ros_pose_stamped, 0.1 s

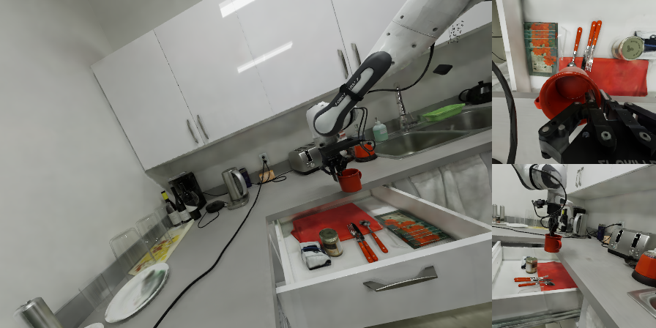R 668 -58 94, -2 1 -100, 71 70 -1, 10. Camera 390 633 413, 77 -62 -14, -62 -68 -38
pose: {position: {x: 0.6684, y: -0.0579, z: 0.0942}, orientation: {x: -0.387, y: -0.922, z: 0.002, w: 0.011}}
gripper: {position: 0.0098}

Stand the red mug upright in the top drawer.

pose: {position: {x: 0.6685, y: 0.0287, z: 0.0958}, orientation: {x: -0.399, y: -0.917, z: 0.004, w: 0.002}}
gripper: {position: 0.0000}
